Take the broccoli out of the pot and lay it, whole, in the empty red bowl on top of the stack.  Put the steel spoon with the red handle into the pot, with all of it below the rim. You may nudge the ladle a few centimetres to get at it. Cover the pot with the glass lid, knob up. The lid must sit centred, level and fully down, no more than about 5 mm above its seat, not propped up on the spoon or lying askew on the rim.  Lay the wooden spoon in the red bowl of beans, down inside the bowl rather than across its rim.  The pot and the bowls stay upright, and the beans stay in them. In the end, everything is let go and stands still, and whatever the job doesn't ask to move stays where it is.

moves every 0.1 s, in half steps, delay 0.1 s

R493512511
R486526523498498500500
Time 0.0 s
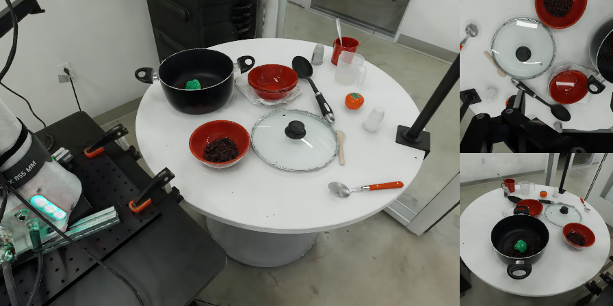C548 R510530377508599515425496566087e402444307

R470552546498496502500
R459572565496496502500
R445598590496496502500
R433616607494494502500
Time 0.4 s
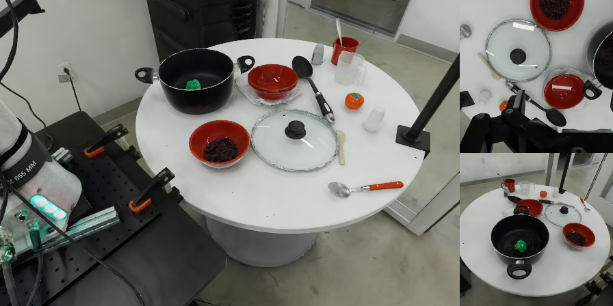C548 R506536382507599513424497564087e404443309

R427628617494494504500
R424634621494494504500
R426634621496494504500
R429634619496494506500
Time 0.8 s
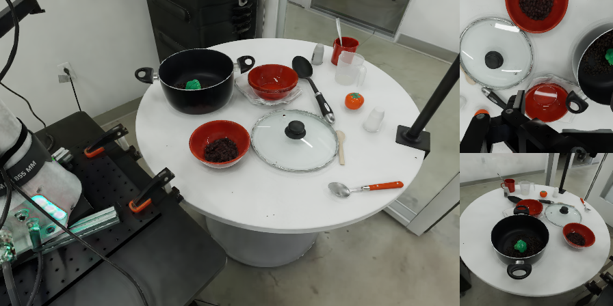C548 R495554399506599509421499561087e410443318

R429634619496494506500
R430634621494494506500
R432634623494496506500
R436632629494496504500
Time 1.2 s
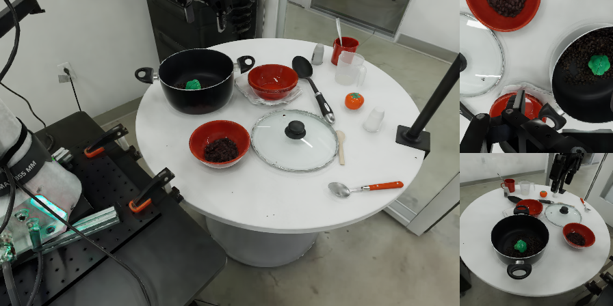C548 R481577417503600506418499557087e420446335

R442630628492494503500
R446630626492494501500
R455618615492494501500
R462606603494496500500
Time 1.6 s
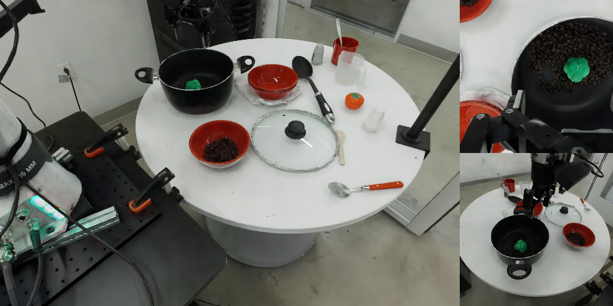C548 R470595433500600502416499554087e428453352

R476582582494496500500
R485560565
R496536548
R503520534
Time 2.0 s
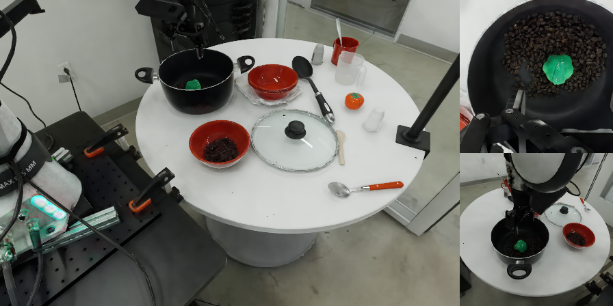C548 R465605442499600500414499552087e431460363

R506508523
R507502515
R505500510
R503500508
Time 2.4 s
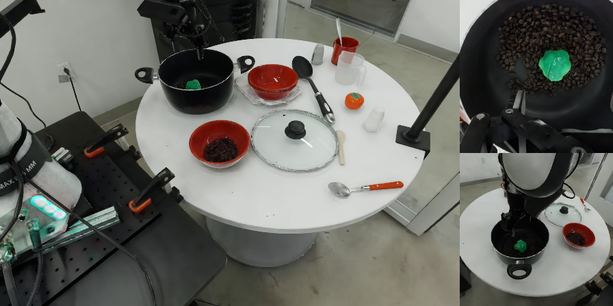C548 R465607444499600500414499552087e432463366

R504500506
hold
hold
hold
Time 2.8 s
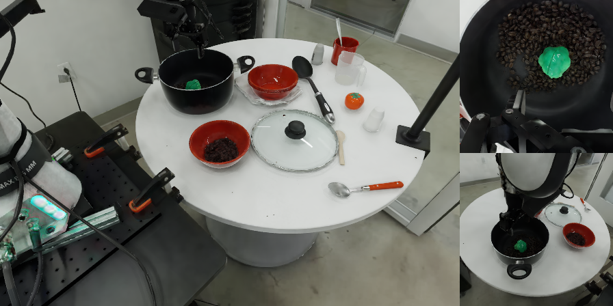C548 R465607445500600500415500552087e432463366

R502500496
hold
hold
hold
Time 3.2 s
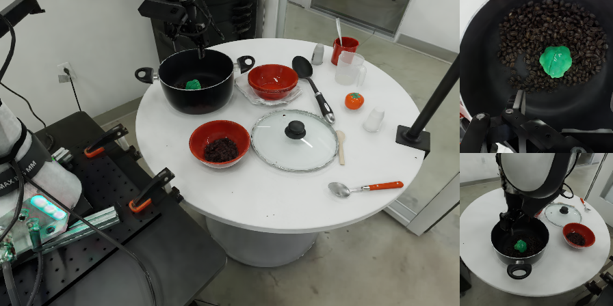C548 R466607445500600500415500552087e432463367

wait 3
R498516496
R496532494
R495560492
R494584494
R496596498
R498598500
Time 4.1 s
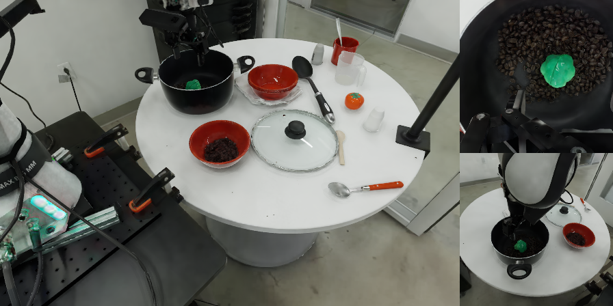C548 R464616443500600498414501552087e434467370

R502586506
R503574510
R505556514
R505544514
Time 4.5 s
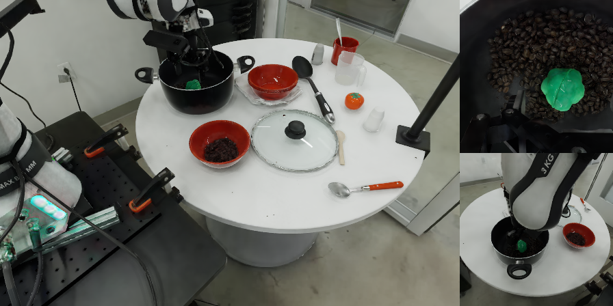C548 R464628442499600498414501552087e436474376

R505536514
R505532512
R505532510
R505534510
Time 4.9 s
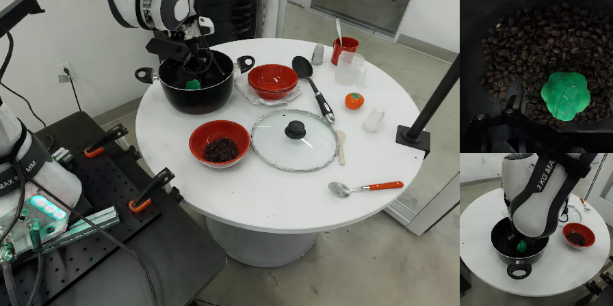C548 R464632442500600498414501552087e437477378

R503532510
R503530510
R503522510
R503516510
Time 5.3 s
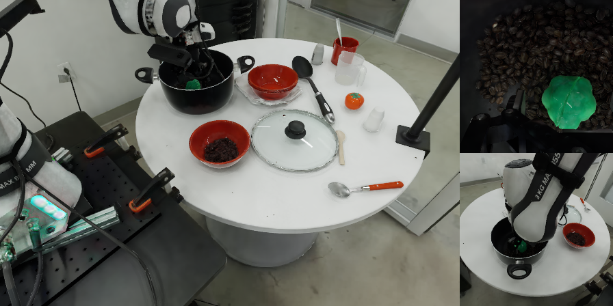C548 R464636442500600498414501552087e438480380

R503510510
R503506510
R503504508
R501504508
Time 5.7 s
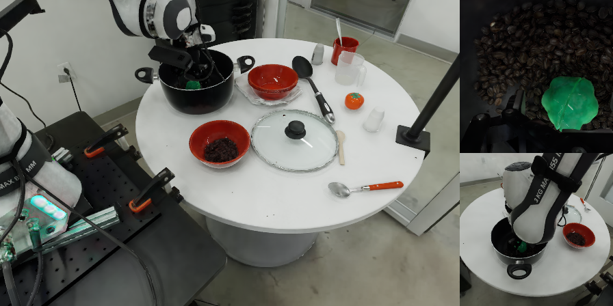C548 R464637443500600498414501552087e438481380

R502504506
R500504502
hold
hold
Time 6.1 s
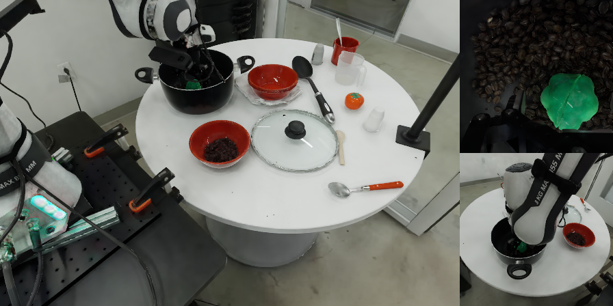C548 R465638443500600500415500552087e438481381

hold
hold
R500498500500500500460
R500498500500500500460
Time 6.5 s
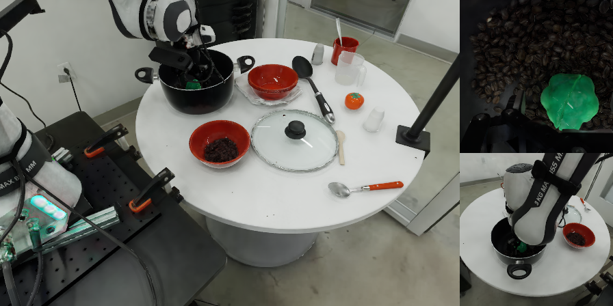C548 R465638443500600500415500552085e438482381

R500498500500500500460
R500498500500500500460
R500498500500500500460
R500498500500500500460
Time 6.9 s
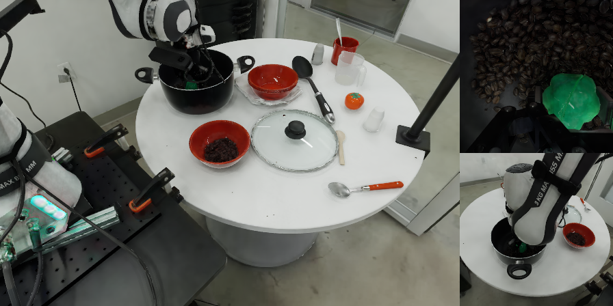C548 R465638443500600500415500552053e438482381

R500498500500500500460
R500498500500500500460
R500498500500500500460
hold
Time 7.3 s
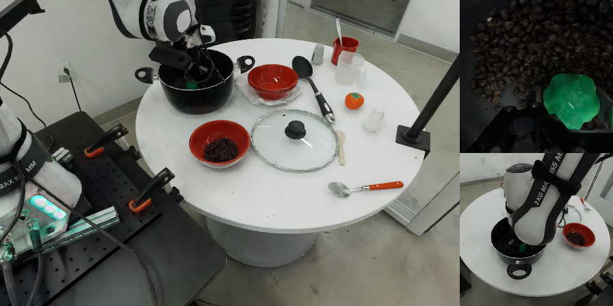C548 R465638444500600500415500552053e438481381

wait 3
R500482500
R500464500
R500430498
R496398494
R493368485
R490346477496500504490
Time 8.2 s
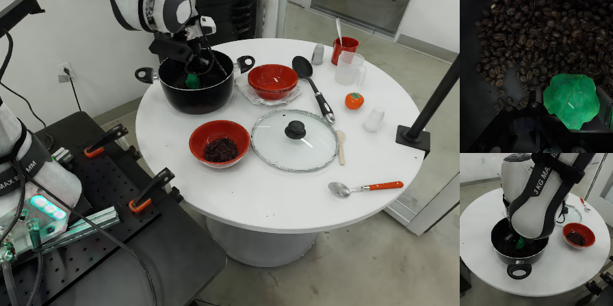C548 R466630446502600502415500552053e437477378

R502352474494502504490
R514364469496504506490
R549404468496522506490
R579438466497538508490
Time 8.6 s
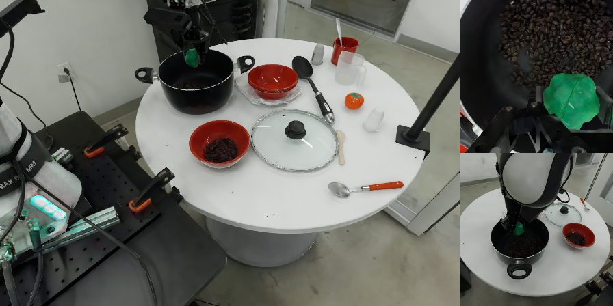C548 R470608447503600501416502554053e434466369

R617476467497552508490
R644500477497560508490
R661514488497562508490
R667526499499564508490
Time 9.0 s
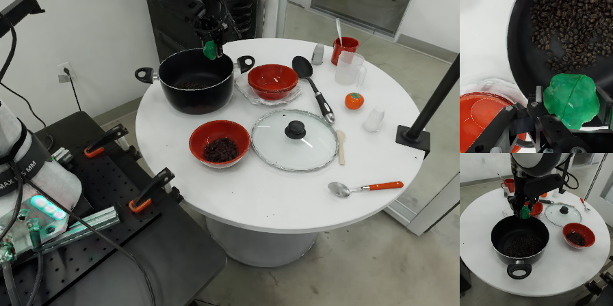C548 R487603442504600501431502572053e436464365

R656532506499560510490
R644536511499556510490
R623534514499550510490
R609530517499544510490
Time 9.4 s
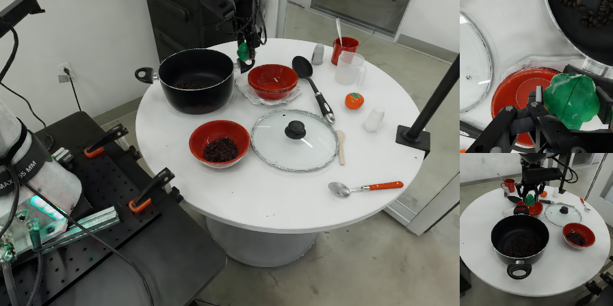C548 R514605440504600500458502591053e445472369

R587528515501536508490
R573524516501530508490
R553522512501524510490
R539520511501518510490
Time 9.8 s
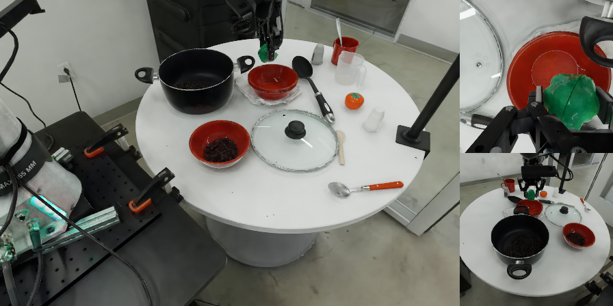C548 R527607441504600499474502596053e450479371

R523518510501514510490
R513516507501510510490
R504516506501506510490
R498514504501504510490
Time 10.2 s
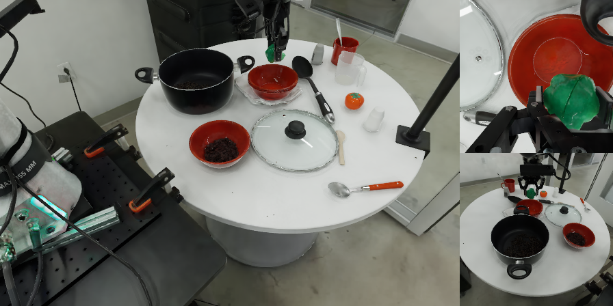C548 R531607442504600499478502598053e452482372

R496514502501504510490
R494512502501502510490
R494512502501502510490
R496510502501502508490
